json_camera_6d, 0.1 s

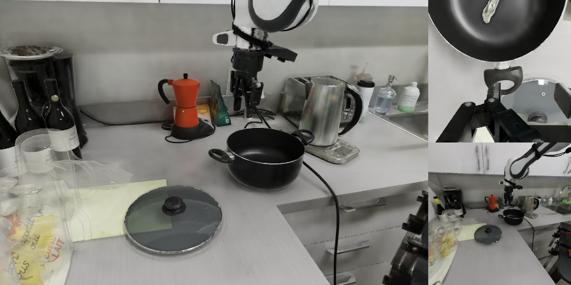R 74 -80 755, -6 89 45, 35 44 -83, 64. Camera 515, 2 -89 -46
{"arm": {"position": [0.074, -0.080, 0.755], "rotation": [0.934, -0.110, 0.339, 0.352, 0.442, -0.825], "gripper": 0.064}}

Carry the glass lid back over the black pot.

{"arm": {"position": [0.050, -0.071, 0.742], "rotation": [0.867, -0.214, 0.449, 0.497, 0.414, -0.762], "gripper": 0.064}}
